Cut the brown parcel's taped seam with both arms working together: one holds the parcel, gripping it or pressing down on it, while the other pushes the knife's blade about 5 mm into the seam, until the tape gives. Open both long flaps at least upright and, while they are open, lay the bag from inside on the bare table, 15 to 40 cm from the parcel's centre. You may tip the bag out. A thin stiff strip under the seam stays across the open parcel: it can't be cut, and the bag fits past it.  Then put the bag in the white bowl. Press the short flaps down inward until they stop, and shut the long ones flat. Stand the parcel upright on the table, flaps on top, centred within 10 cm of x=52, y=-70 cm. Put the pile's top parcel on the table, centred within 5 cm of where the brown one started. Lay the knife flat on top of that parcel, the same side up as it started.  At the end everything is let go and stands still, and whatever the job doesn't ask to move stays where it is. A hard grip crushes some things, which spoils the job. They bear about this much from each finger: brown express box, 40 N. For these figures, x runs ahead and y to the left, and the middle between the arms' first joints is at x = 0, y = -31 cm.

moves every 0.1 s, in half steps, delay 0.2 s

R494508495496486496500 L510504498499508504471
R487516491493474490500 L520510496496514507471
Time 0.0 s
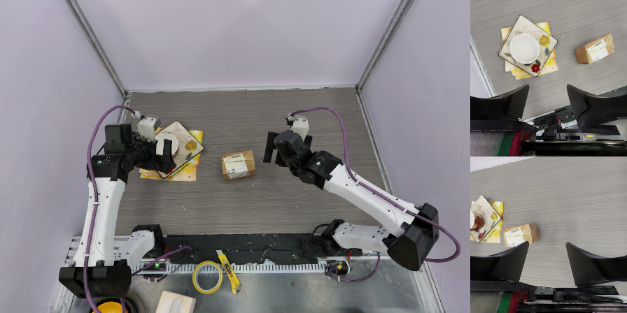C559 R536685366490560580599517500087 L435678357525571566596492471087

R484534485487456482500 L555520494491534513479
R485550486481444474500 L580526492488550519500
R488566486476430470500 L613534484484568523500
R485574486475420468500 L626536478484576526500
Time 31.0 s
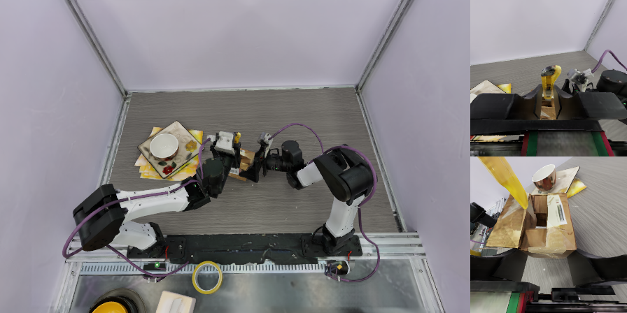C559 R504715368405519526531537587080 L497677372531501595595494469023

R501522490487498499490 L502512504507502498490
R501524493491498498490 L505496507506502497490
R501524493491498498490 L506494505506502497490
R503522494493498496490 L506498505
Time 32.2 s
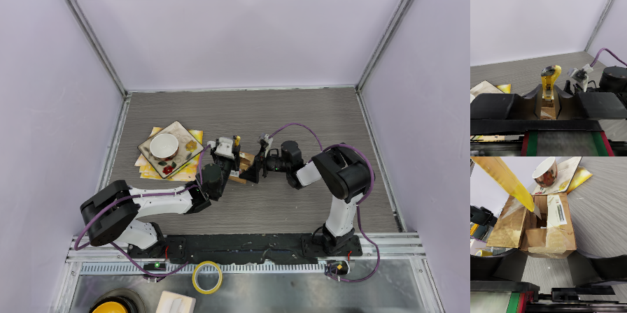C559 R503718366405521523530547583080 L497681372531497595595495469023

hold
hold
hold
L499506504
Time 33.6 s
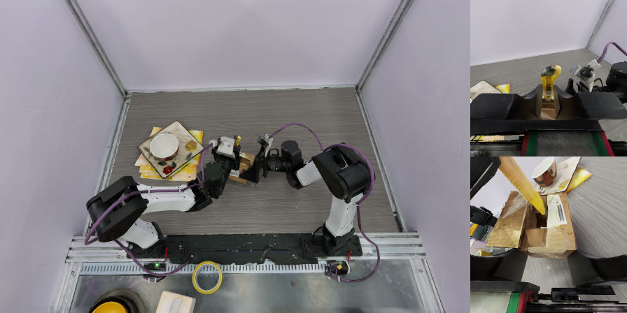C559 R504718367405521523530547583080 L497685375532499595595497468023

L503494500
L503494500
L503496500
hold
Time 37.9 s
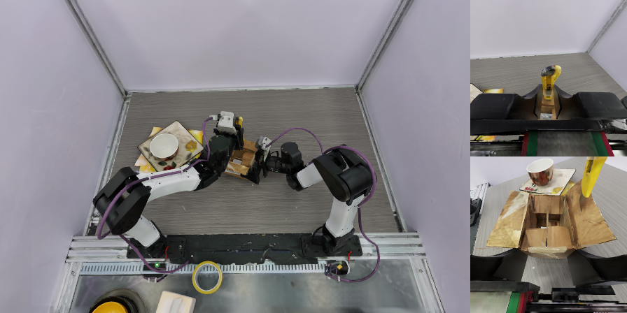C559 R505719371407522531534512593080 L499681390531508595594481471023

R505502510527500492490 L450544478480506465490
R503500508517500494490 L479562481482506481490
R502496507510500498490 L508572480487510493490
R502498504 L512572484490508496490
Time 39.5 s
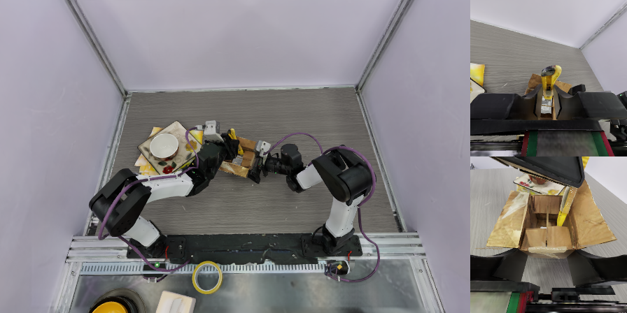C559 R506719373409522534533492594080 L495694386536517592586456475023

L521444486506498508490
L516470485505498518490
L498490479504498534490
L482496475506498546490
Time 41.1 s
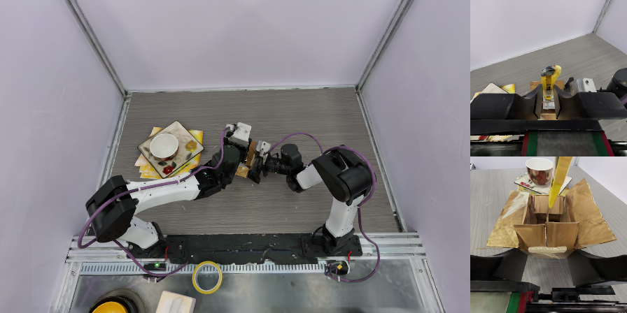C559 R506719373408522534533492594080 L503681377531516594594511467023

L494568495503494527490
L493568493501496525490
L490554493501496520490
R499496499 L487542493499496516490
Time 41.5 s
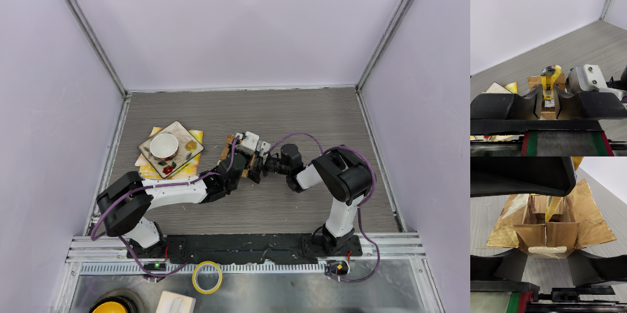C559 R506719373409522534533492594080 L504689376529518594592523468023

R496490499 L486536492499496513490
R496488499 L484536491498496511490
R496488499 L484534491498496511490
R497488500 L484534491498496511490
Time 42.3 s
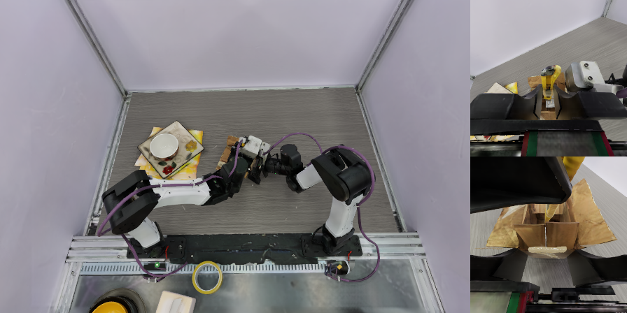C559 R506721372409524534533494594080 L505691376528516595592526469023

R496484504507500504490 L490526496495498512490
R496484504507500504490 L490524496495500512490
R497484506507502504490 L491524498493500510490
R497484506507500504490 L491524498493500510490
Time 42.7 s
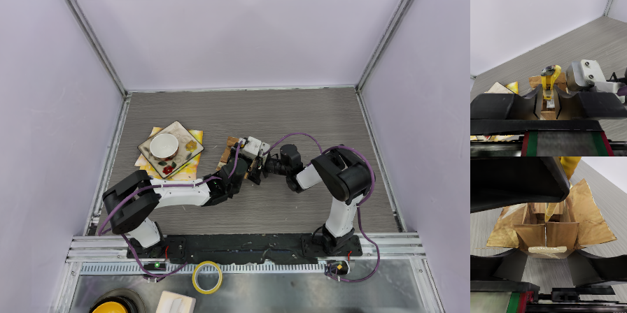C559 R506721372409525533533495594080 L504692376527516595592526470023

R497484506506502503490 L493510493495500506490
R497484506506500503490 L491496489494500503490
R497484506506500503490 L491490486494500500490
R499484507506502503490 L492486485497500497490
L501480490502502491490
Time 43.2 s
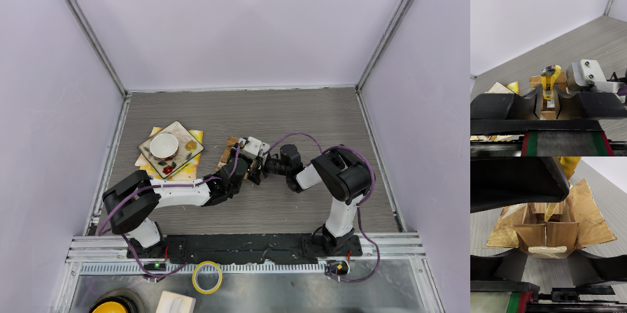C559 R506720372409524533533494594080 L503693375526518595591529470023

R506522500491504495490 L514468497508504483490
R507528498490504493490 L520476496506506484490
R507530495487504493490 L525476499508506483490
R508530497488504492490 L527472500508506483490
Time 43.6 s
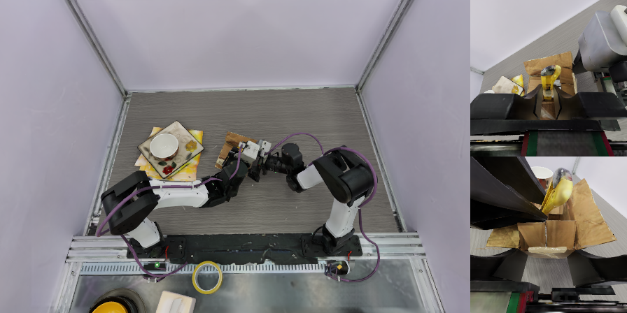C559 R505715373408518534532488594080 L499698374521524595589535471023

R507528498490504493490 L528468502509508481490
R504522498491502495490 L530462500509508481490
R504520498493502496490 L528460502509508481490
R504516498494502497490 L528456502509506481490
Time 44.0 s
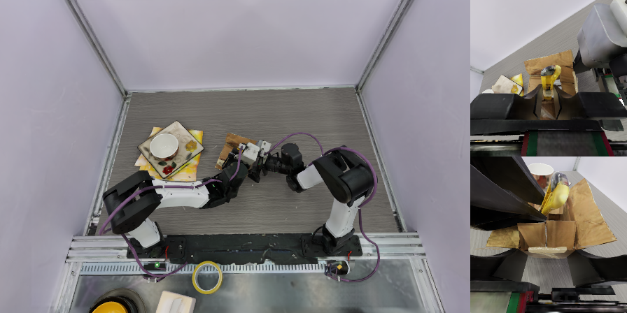C559 R505716373408520534532490594080 L498700374521524595589536471023

R503514500 L527456503509506481490
R501514499 L527456503508506480490
R501512499 L524458503508504480490
R500508497 L519462503506504484490
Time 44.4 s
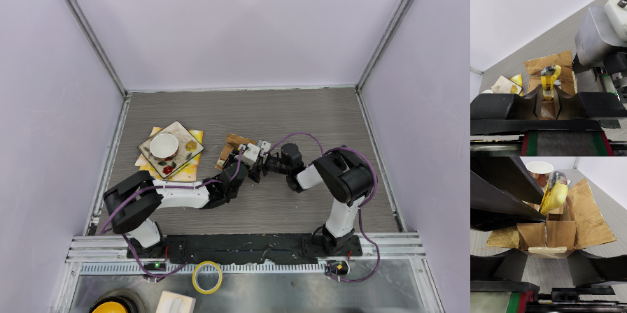C559 R506717373408521534533491594080 L499700373522523595588536470023

R500502497 L514466505505502486490
R498500496 L509470505505500488490
L506474505504500490490
L504478504503498494490
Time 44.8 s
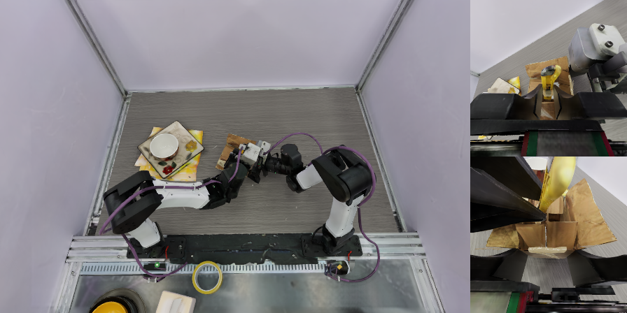C559 R506719373409522535534491594080 L501698373525521594589533469023

L502486504
L500496500
L496508499
L494512497
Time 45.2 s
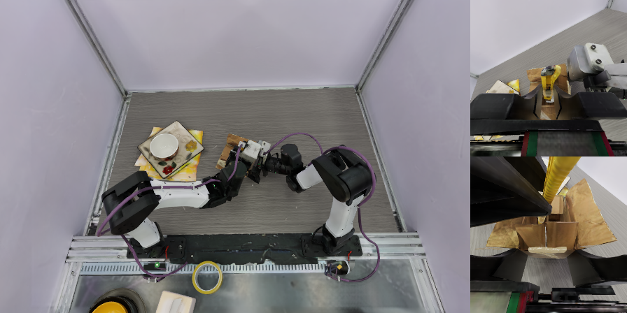C559 R506719373409522535534492594080 L503694374526518595591529469023

L494510497
L494510497
L496510499
L496508499
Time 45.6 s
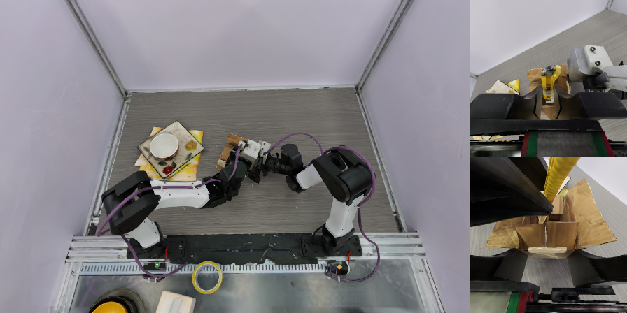C559 R506719373409522535534492594080 L503694374526518595591529469023

L496506499
L497504500
L497504500
L497504500
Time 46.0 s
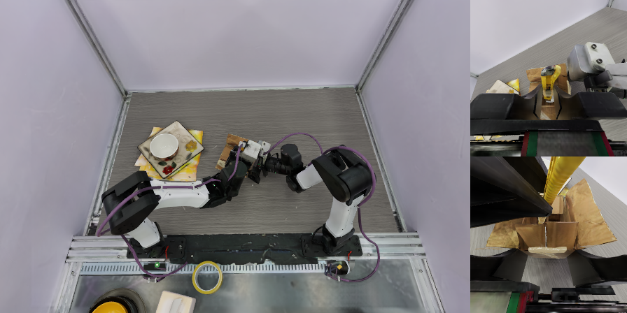C559 R506719373409522534533492594080 L502695374526519595590530469023

L492494503501500501490
L487484505503502503490
L480492506503500506490
L476504505502502510490
L476504505503502511490
L479500502502502510490
L487486499503504506490
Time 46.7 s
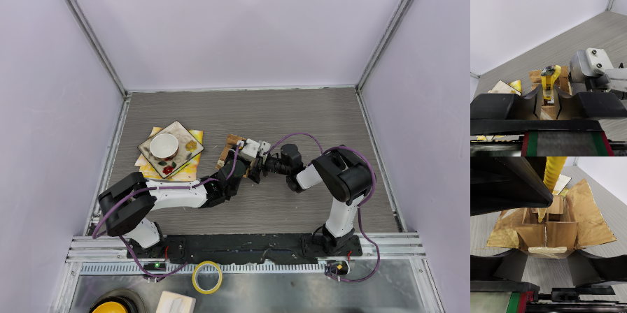C559 R506719373409522534533492594080 L501693374526517595590530470023

L487478496504504504490
L483476501
L479476502500500506490
L479480505499502504490
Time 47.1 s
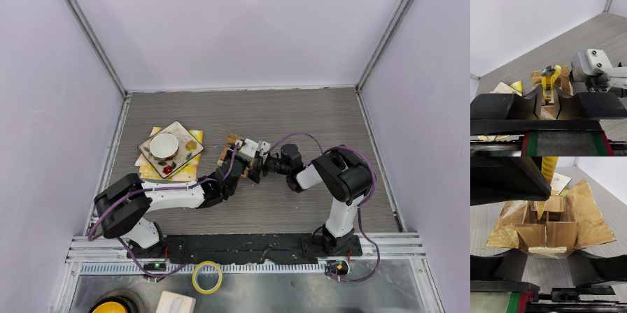C559 R506718373409522534533492594080 L501690374528516595590529468023

L482480505496502502490
L468474517494500495490
L458466522494500486490
L458466522495500485490
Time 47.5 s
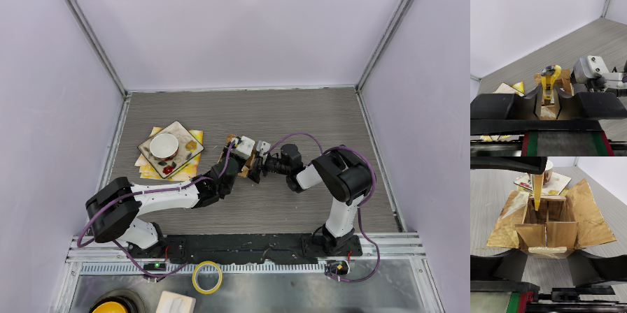C559 R506718373409522534533492594080 L499686373529516594590528467023

L464476518494500486490
L475490512494502489490
L482500511494504492490
L488502508495504493490
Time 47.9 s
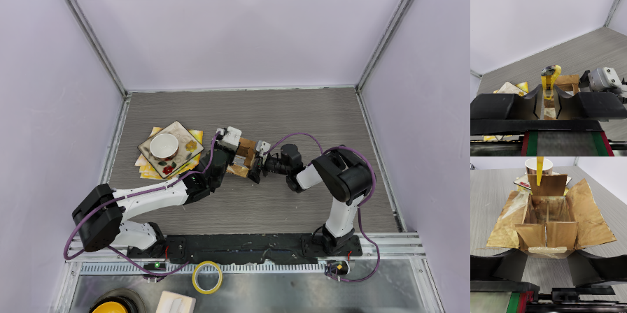C559 R506719373409522534533492594080 L491680376527515595593520470023

L493504505497504497490
L501508501
L503512500
L503512500
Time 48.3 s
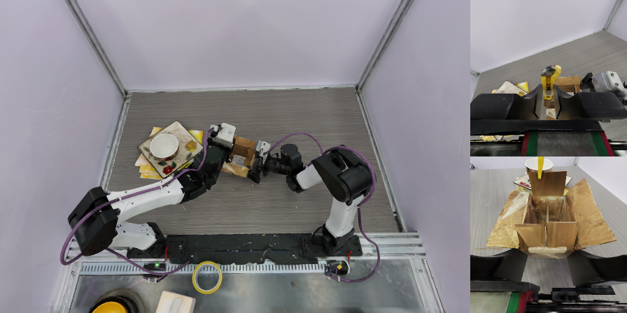C559 R506719373409522534533492594080 L489679377527515595594516471023

L501510501
L501510501
L499510501
L500510500
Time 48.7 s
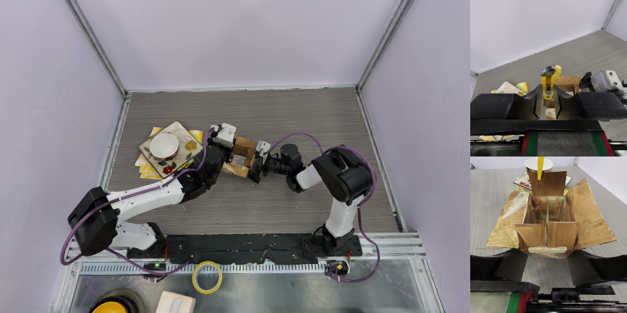C559 R506719373409522534533492594080 L489679377528515595594516469023

L500508500
L500506500
hold
hold
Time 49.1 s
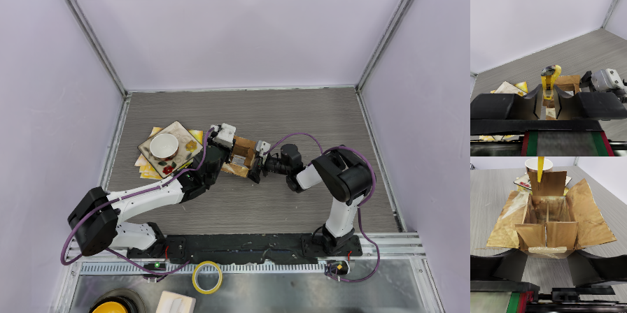C559 R506719373409522534533492594080 L489680377529516594593516468023

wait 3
L496502496495498506490
L490504493488498513490
L487472491485500516490
L487430491484502515490
R504504504500502497490 L446398502478492515490
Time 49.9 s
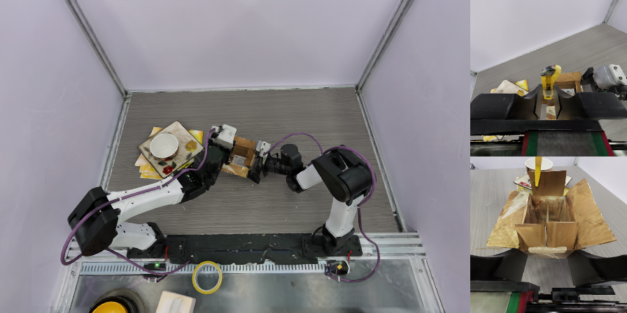C559 R506719373409522534533492594080 L489683377529521593593519467023

R506508508503504494490 L403394511474482517490
R510508512509512487490 L355420510464472518490
R512510511516516477490 L332450500456468522490
R507488504535522465490 L334490488450468519490
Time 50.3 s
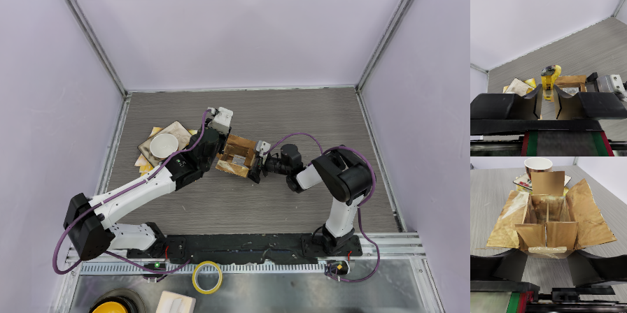C559 R506719373409522535534492594080 L481668380522530593593521472023

R498458493553522457490 L342514482450470513490
R487430482572522449490 L355564478445470509490
R484422479581524444490 L363600477442470507490
R486442476582524437490 L371620471439468501490
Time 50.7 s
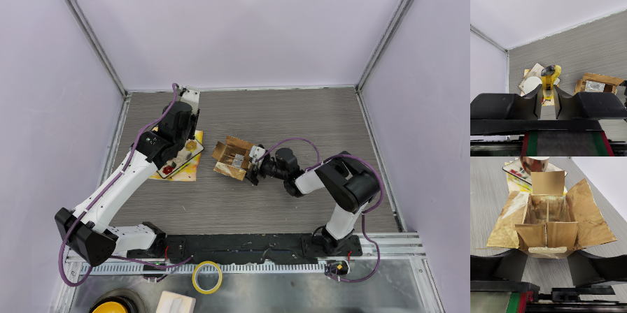C559 R504717371415528545538473588080 L454664383500549587596524487023

R492464476579528432490 L377628465439468495490
R496480480576528423490 L382632445437466488490
R494476483576526420490 L385630430438464484490
R485464486577522419490 L394622411437460477490
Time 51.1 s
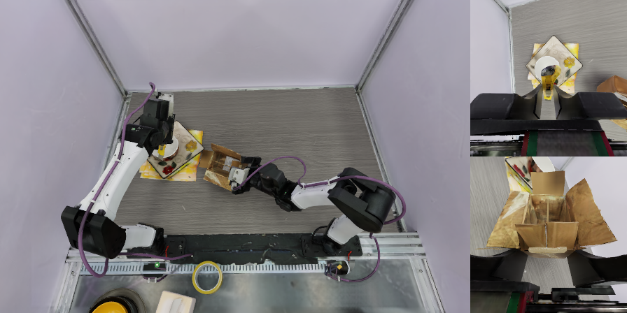C559 R497709362424529558528433569080 L431681380483571568597523501023

R478454485576518418490 L401616398439458471490
R474444481574514416490 L416608382441454464490
R469434477573512415490 L428604368442450457490
R466434474570510415490 L444592366447448454490
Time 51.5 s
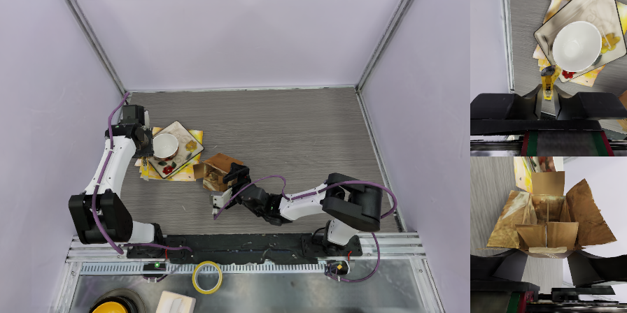C559 R491706355437532571500409541080 L410699369477589539597516521023

R463440472567508412490 L454582370454446452490
R462458468560504411490 L469578389464454459490
R459470465556502410490 L481576409472462466490
R462482468548500419490 L503574438479478475490
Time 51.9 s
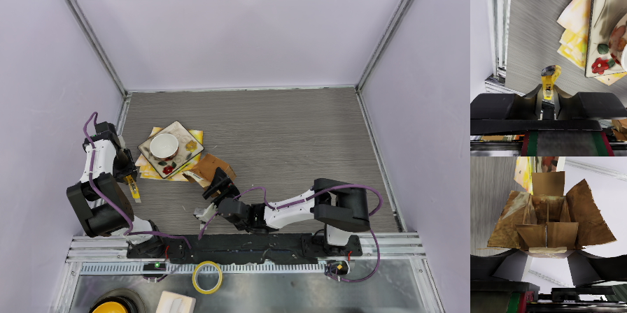C559 R483698348447528580465407510080 L396714351488599511588505548023

R463490469542500428490 L515572463487492482490
R474494478532502445490 L519556482492500488490
R481492488524502459490 L517540491497500492490
R493488496516504474490 L511524494497500494490
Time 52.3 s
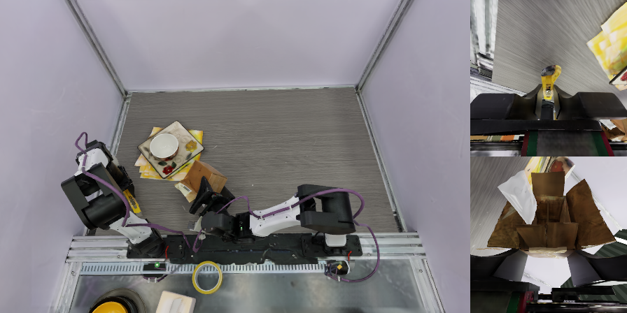C559 R475697342453529583436424490080 L395726340499600499581502559023

R499486501512506484490 L510514493497500494490
R500486503509506490490 L511508491495500493490
R499488501508506491490 L512504490495502493490
R499488501507504493490 L514500488494500495490
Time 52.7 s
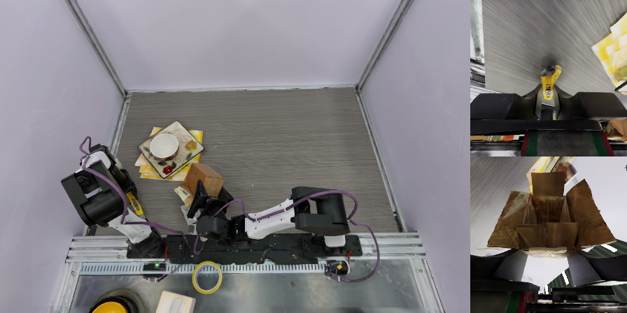C559 R473698341455529585428432485080 L395730340499600499581501559023

R497488500505504494490 L512500487494500495490
R499490499504504496490 L512500487494500495490
R500494500 L512500487494502495490
L511500488494502495490
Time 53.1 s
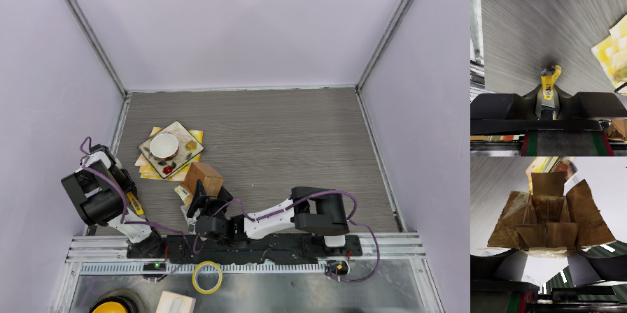C559 R473696341457528586426434485080 L395731341499600500581501559023

R503504503 L508498491496502496490
L507498493
L504498496
hold
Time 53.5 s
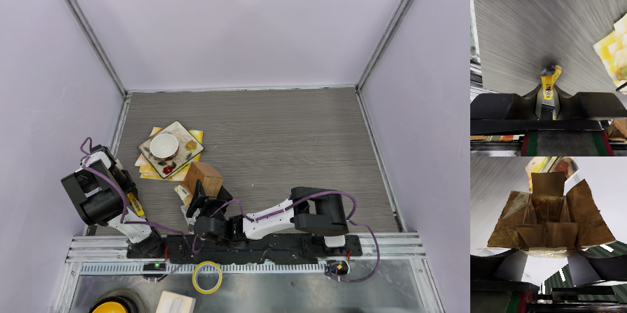C559 R473696341458528587425435485080 L396731339501600498581500559023

hold
hold
hold
R501490499498502509490 L499500501500500500540
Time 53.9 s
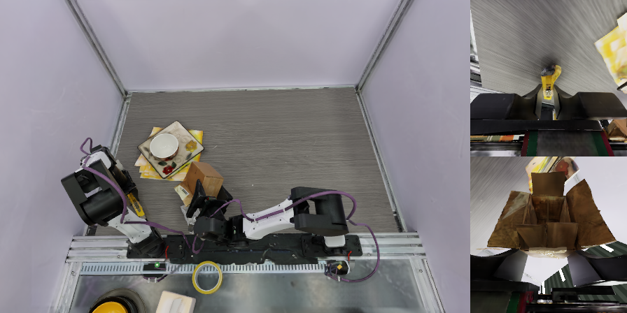C559 R473696341458528587425436485080 L397731339502600497581500559023

R503480500492504517490 L500500503500500500540
R514478505483510536490 L499500501500500500540
R526474513475516556490 L500500503500500500528
R535472518466520578490 L499500501500500500524
R545470522460522594490 L499500501500500500515
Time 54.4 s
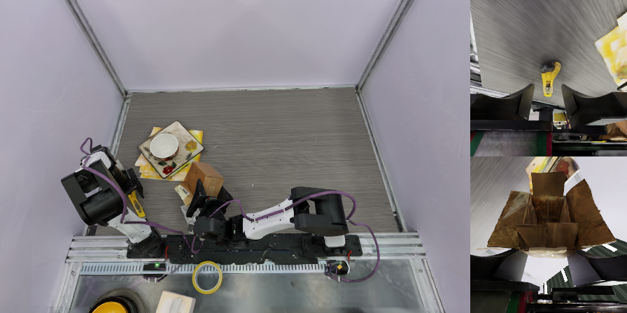C559 R474697341459528587428432488080 L397731339502600497581500559067

R552484529453522601490 L501498499
R552500532449520605490 L505498494497500497500
R545518528446518606490 L509484487494500495500
R539530525445514607490 L513472482491498495500
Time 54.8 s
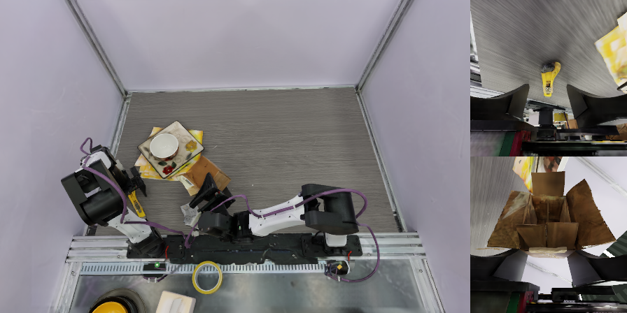C559 R480694344459527587455411507080 L397731339502600497581500559086

R535534521443510606490 L511444494496494499500
R532534519442508604490 L505418513504488504500
R526520516441504606490 L540416518510484509500
R520508513438502609490 L583428511512484511500
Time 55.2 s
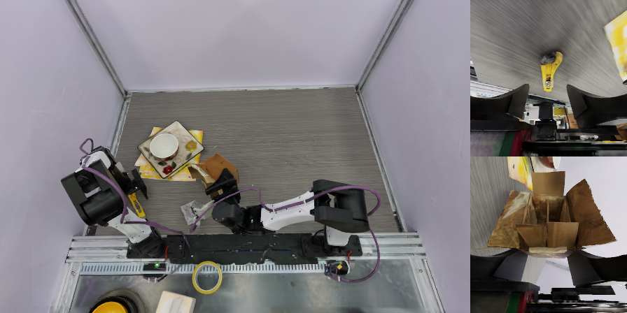C559 R488701348456530585495405531080 L399728336506599492580500560086

R516494512438498612490 L633454492507486507500
R512484511438494612490 L656476478503484503500
R506480511444490611490 L663490471499482501500
R502478510448486610490 L662492475500478503500
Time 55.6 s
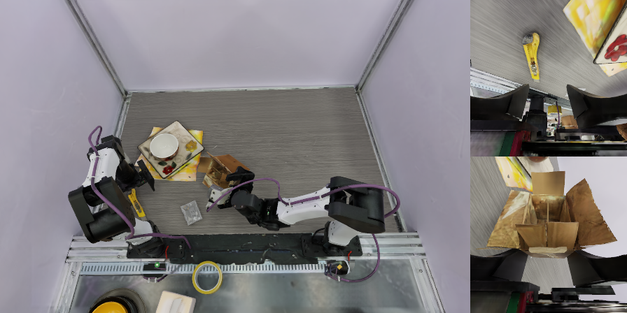C559 R496706353449532580534422553080 L412718339500600499580500560086

R506498511452484600490 L656492478503482503500
R510512512456482592490 L653494478504484504500
R515532511463486575490 L632496480504488504500
R516550509468490558490 L614496485504490504500
